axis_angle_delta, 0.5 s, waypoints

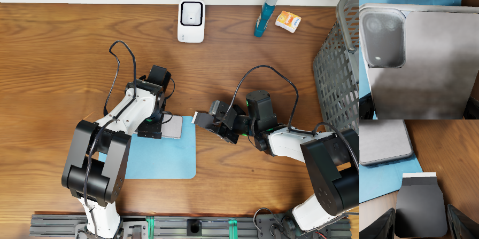R 314 -50 34, 33 73 -60, 92 -39 3, 46. L 321 128 22, 1 1 -100, 99 -16 0, 76. Camera 41 60 919, 31 -1 -95, -5 -100 0

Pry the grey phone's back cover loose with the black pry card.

right position: -0.8 1.1 -0.5; rotation: -0.19 0.21 0.96 2.5; gripper: 3.3
left position: -0.3 0.1 -0.6; rotation: -0.17 0.66 0.73 1.6; gripper: 6.2
